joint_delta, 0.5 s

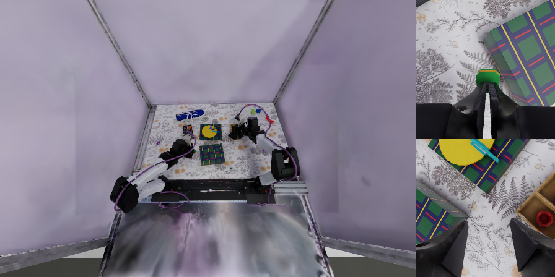R joints 10 86 50 -5 -34 -4, 356 -146 119, 52 66 -54, 61 -73 -31, 50. L joints -34 57 29 -11 1 -17, 233 133 98, 64 -45 -63, -40 -89 23, 3. Camera -169 10 958, 50 2 -86, 0 -100 -2

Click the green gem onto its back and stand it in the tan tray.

R440653619631281543499 L584683627698747514497
